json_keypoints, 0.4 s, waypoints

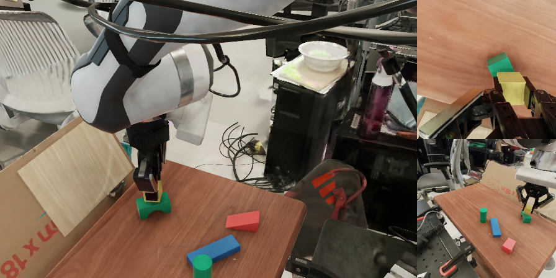R 636 -131 59, -1 0 -100, -37 93 1, 29. Camera 284 324 574, 38 -72 -58, -89 -46 0
{"arm": {"points": [636.4, -131.4, 179.4, 644.7, -153.7, 59.2, 626.6, -108.2, 59.5]}}

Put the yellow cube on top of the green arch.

{"arm": {"points": [642.8, -130.0, 164.8, 646.3, -139.7, 44.8, 638.8, -120.8, 44.8]}}
